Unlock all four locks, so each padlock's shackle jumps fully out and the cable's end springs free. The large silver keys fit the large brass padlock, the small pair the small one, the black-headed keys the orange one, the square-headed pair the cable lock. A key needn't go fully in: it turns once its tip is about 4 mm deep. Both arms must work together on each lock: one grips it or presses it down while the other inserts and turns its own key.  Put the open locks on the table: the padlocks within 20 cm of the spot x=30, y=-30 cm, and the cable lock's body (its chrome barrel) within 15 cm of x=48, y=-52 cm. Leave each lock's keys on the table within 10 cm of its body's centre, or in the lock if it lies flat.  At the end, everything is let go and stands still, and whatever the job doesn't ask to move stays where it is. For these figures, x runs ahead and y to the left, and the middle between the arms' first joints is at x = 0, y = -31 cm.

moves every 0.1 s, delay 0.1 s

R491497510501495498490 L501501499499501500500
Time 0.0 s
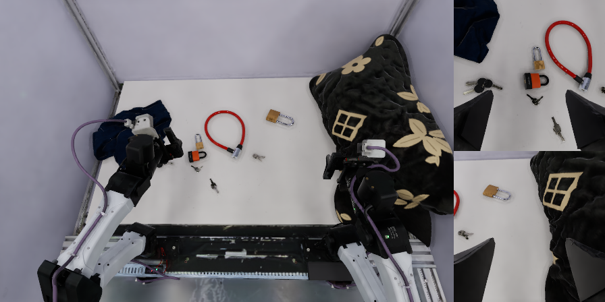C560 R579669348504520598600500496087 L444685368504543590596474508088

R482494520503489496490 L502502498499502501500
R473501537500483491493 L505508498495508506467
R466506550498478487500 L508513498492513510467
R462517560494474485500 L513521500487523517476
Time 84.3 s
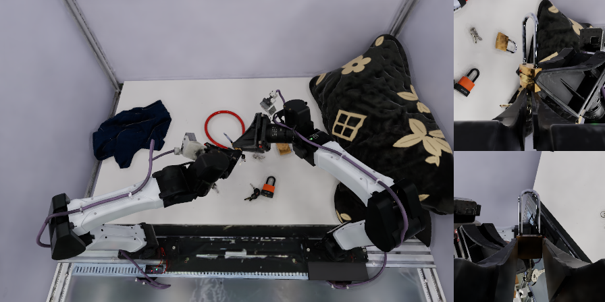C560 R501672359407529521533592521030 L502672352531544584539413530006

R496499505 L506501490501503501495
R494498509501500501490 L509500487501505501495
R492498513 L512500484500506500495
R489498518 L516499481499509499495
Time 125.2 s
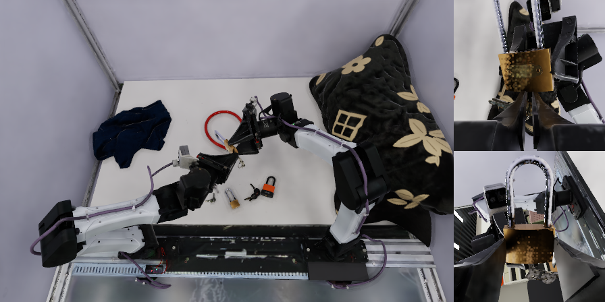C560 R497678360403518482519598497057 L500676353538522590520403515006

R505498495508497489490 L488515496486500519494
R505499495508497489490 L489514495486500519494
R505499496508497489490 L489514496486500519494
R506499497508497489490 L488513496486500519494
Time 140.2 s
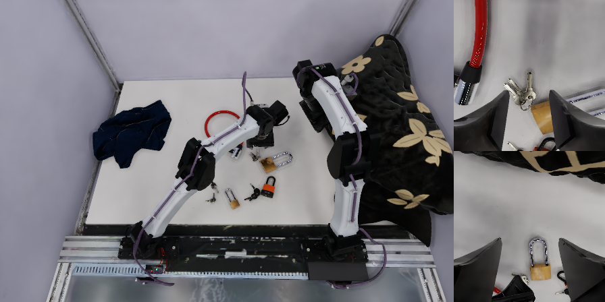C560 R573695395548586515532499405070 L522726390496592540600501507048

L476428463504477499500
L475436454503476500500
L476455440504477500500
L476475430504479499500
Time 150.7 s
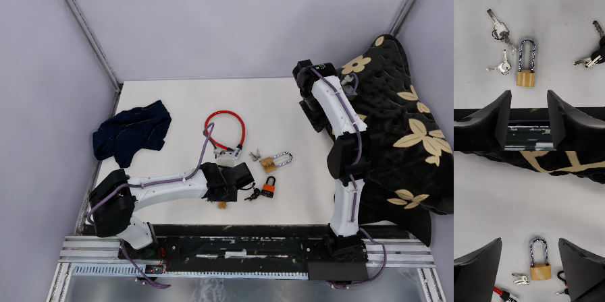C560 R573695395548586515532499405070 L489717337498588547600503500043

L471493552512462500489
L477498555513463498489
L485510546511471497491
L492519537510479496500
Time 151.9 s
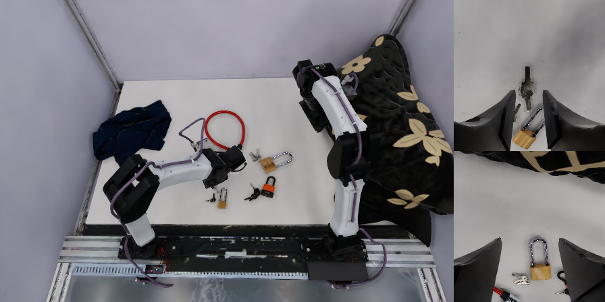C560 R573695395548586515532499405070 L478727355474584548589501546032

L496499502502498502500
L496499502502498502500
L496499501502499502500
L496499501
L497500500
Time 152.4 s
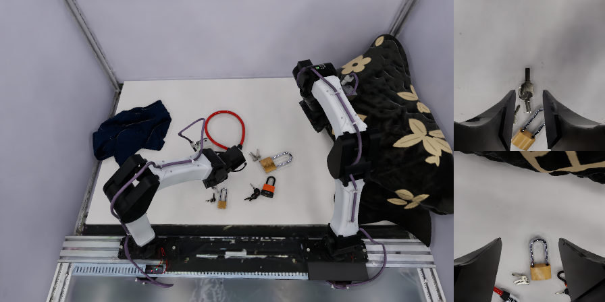C560 R573695395548586515532499405070 L478727356473583549588500548032

L498500499
L499500498
L499501498
L499501498
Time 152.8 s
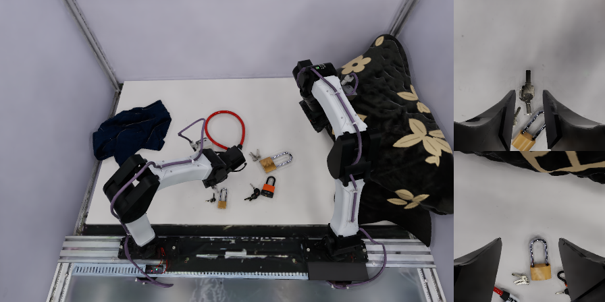C560 R573695395548586515532499405070 L477726356472582549588501548032

hold
hold
hold
L502502503500501499493
L504504506501502498493
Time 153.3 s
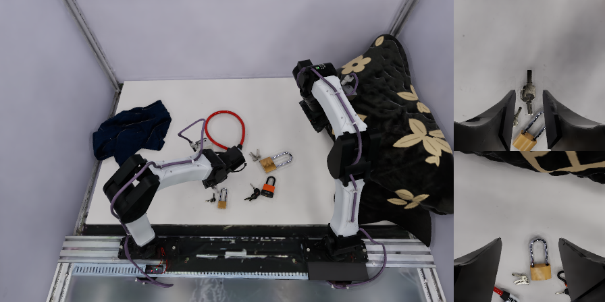C560 R573695395548586515532499405070 L477727356472582549588501548031

L504506508501502498495
L504508509502503498500
L504511508501502498500
L503514506
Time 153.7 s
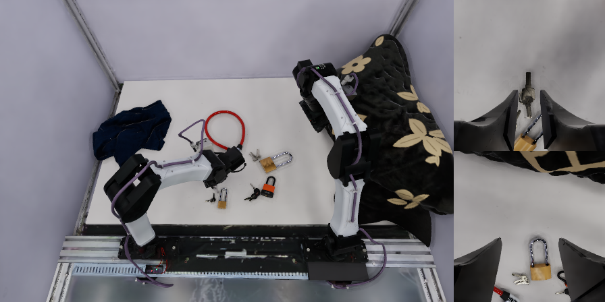C560 R573695395548586515532499405070 L477728357473582550588501547026

L503514505
L503513504
L503510504501501499500
L504509504
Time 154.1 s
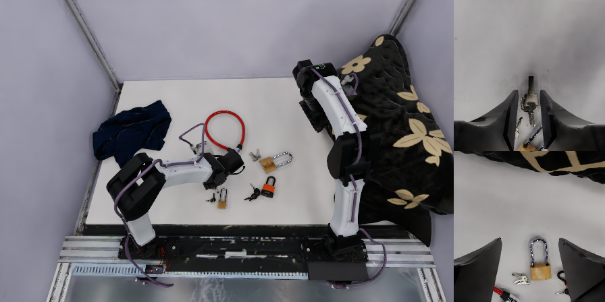C560 R573695395548586515532499405070 L476733356472582550588501547026

L503507504500501499500
L502506503
L502504503
L502503503
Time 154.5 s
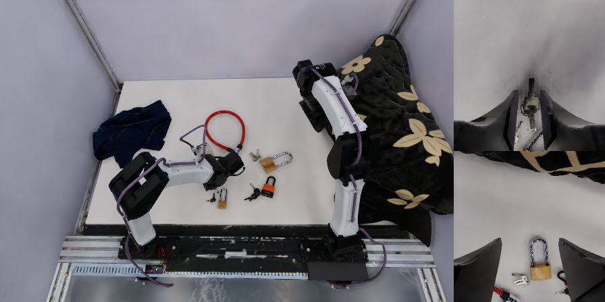C560 R573695395548586515532499405070 L476735356472582549588502547026

L502502503
L503501504
L503502503
L503501503
L502502503
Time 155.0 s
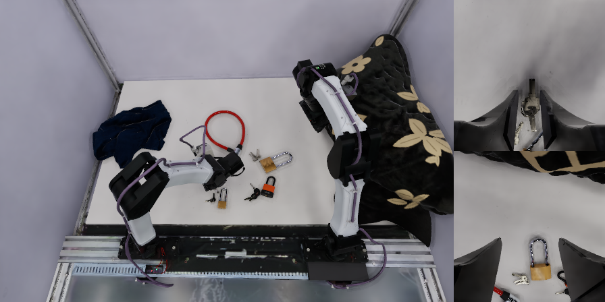C560 R573695395548586515532499405070 L476735356472582549588502547026

L502501503
L501501502
hold
hold
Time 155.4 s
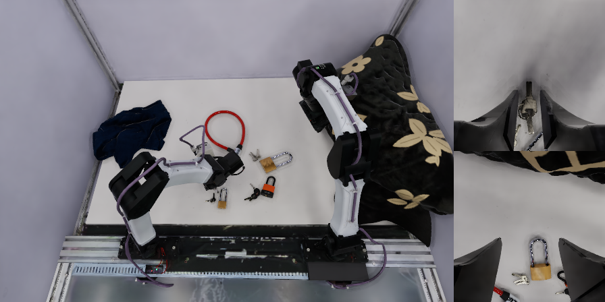C560 R573695395548586515532499405070 L476735357473582551589501546026

L501501498
L501501499
L501501499
L501501499
L501501499
L501501499
L501501499
L501501499499500500474
L501501499499500500474
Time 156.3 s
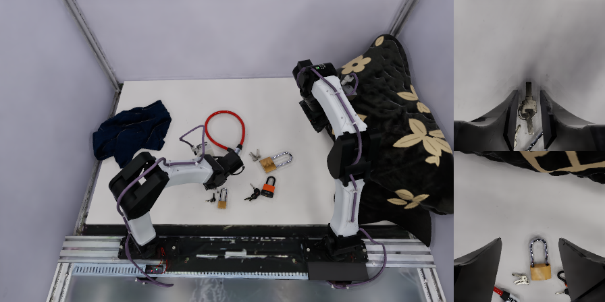C560 R573695395548586515532499405070 L476735357473582551589501546026

L499501498498500501484
L499501498498500501492
L499501498498500501492
L499501498499500501492
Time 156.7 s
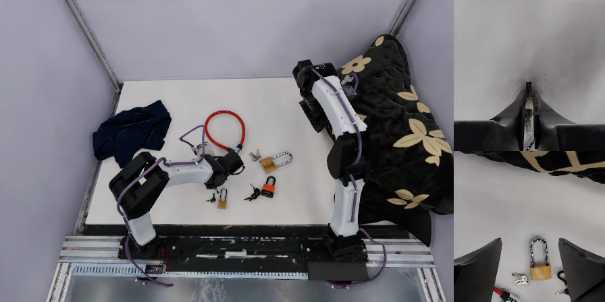C560 R573695395548586515532499405070 L477735358474582551589500546008

L499501498
L499501498
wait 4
L498498498499500501492
L497496497498500502492
L494488499500499503492
L492481502502498505492
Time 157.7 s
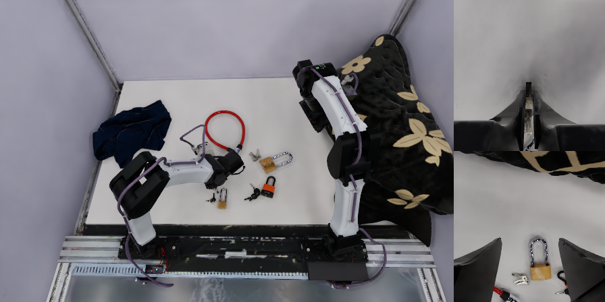C560 R573695395548586515532499405070 L477735357473582550589501546008

R500500503501500501500 L492466507517498509492
R500500505502500501500 L495451513531497511492
R489503509504496501477 L503435516541498508492
R477506513506492501477 L510423514546499502492
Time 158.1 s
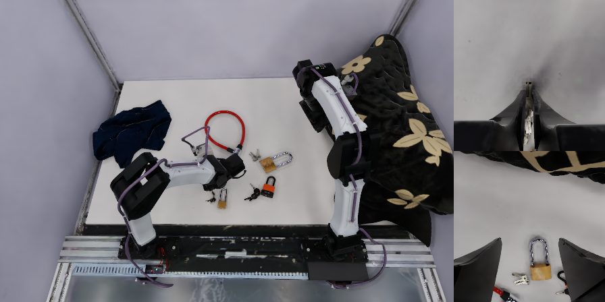C560 R573695395548586515532499405070 L473733355465579551588509547008

R457514513506484500483 L516417513544499492492
R439521510506477499500 L521416511541500484492
R426527501503472497500 L532416508535502472492
R422527495501470496500 L540415506531504463492
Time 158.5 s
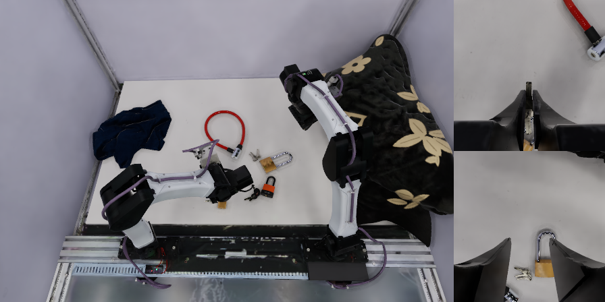C560 R560700397545586525545503411048 L480715355470558576590490543008

R426517491499470495500 L546424504528505454492
R430511488497471493500 L549433503526505448492
R428510495499472493500 L541448500523505448492
R422508503502473494500 L535456497520505449492
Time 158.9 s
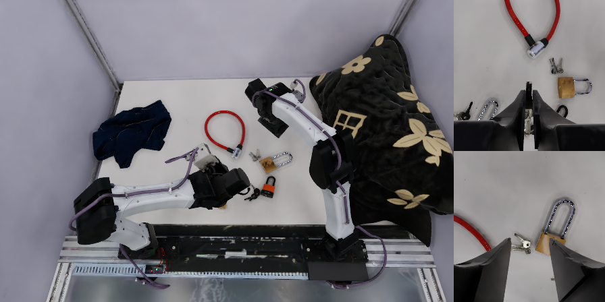C560 R535704393536585538570502429048 L491700354495547588581450531008

R421519507504476496500 L528445494519505447492
R423530509506478498500 L526429493518504445492
R442541506504484498500 L523408493520501438492
R457545506503488498500 L519395493521499434492
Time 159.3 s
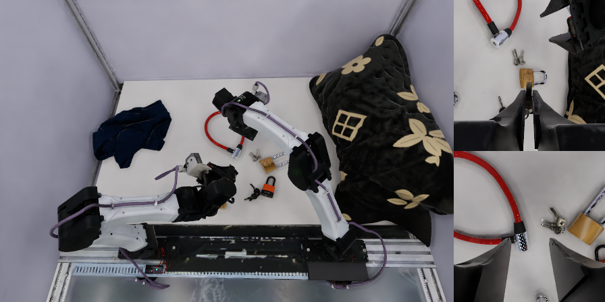C560 R510709393526583549586503449048 L497695352516534593558421519008

R478537506502493498500 L512404491519497437492
R491532503500496497500 L505414490517495442492
R503527500499498495500 L503446491511496461492
R507525497497499494500 L503475492506497478492
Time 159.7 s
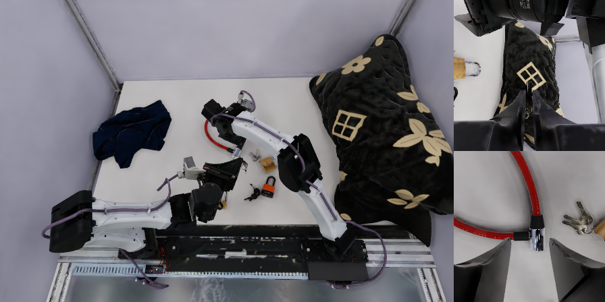C560 R502717393523583552589503455048 L503678349528512595520402506008

R507522497497499494500 L500486496503497488492
R505518499498499495500 L496486497502497490492
R505517499498499496500 L494480498503497489492
R505517499498499496500 L493478498503498489492
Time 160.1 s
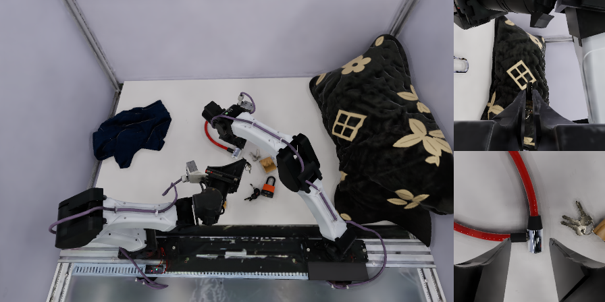C560 R502719392524583551590502456048 L505677348528506596511401503008

R505517499498499496500 L494479498503498489492
R503515499499499496500 L494481498502498490492
R503513500499500497500 L494481498502498491492
R502510501 L495484499502499493492
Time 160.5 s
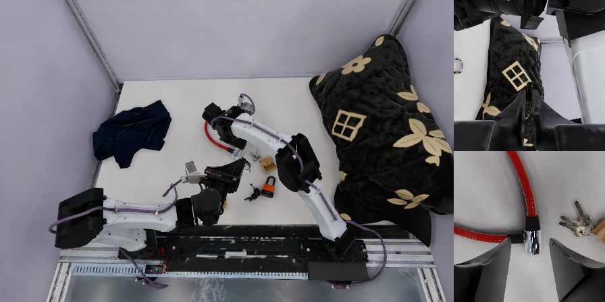C560 R503721392525583550590500456048 L505676348527504596508400502008

R502504501 L496489500501499495492
L499496500
R500498500
R500498500 L501502500
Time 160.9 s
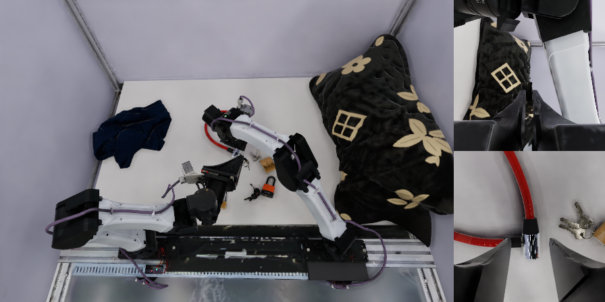C560 R503724392526583549590498456048 L504671347526500597501400500008

R500498500 L502502500
R500498500 L502502500
R500498500 L501502500
R500498500 L501502500
R500498500 L501502500
R500498500 L501502500
R499498500 L501502500
R500498500
R499498500
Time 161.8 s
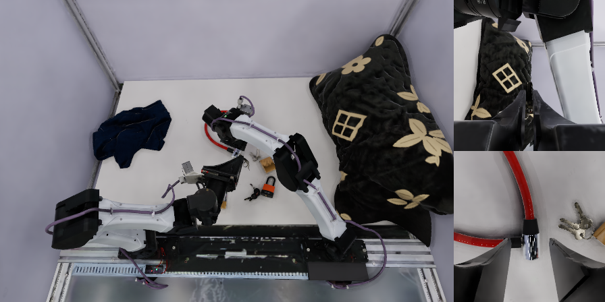C560 R503724392527583550590498456048 L504672347526501597502400501008

R500498500
R499498500
R500498500
R496500504502497502500
R493501508503495503500
R495504507503494503500
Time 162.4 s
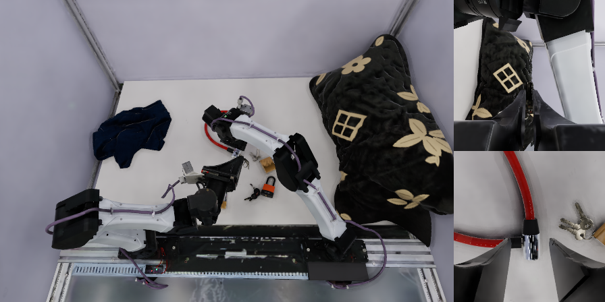C560 R503724392526583550590498457048 L504672347526501597502400501008

R497502506502494502500
R498500505502496502500
R498496505502498503500
R497498506503499504500
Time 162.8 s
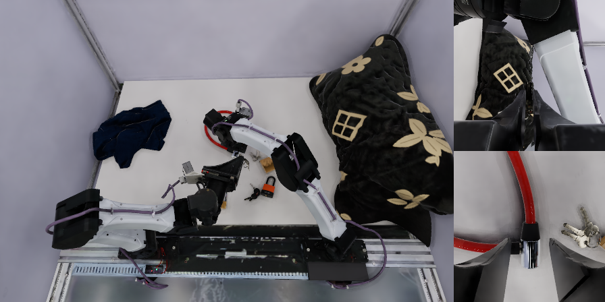C560 R503729392525582551592496461048 L504672347526501597502400501008

R498502505502499504500
R499504504502499503500
R498504504502500503500
R499503503
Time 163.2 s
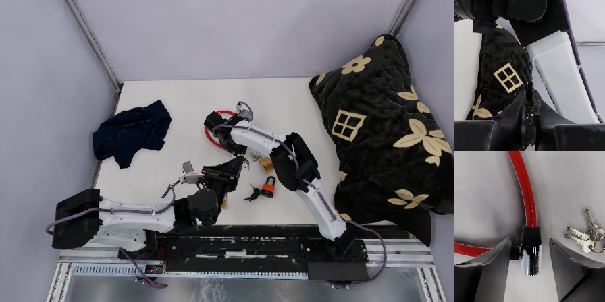C560 R503732393525582552592497461048 L504672347526501597502400501008

R500504501500500502500
R502504500
R502503498498500501500
R502502499
